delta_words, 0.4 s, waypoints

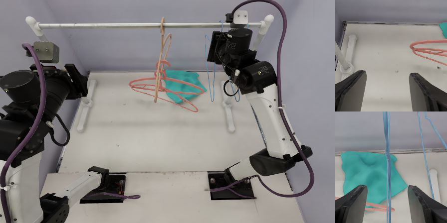R 200 387 509, 4 23 97, 100 0 -4, 43. L -285 377 350, -3 19 98, 100 0 3, 44. Camera 851, 1 86 52, 100 -2 0

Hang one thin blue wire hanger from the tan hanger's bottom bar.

R left 2 down 21 away 28 tipaway 2 ccw 1 open 1 L right 2 down 1 away 1 tipaway 0 close 1
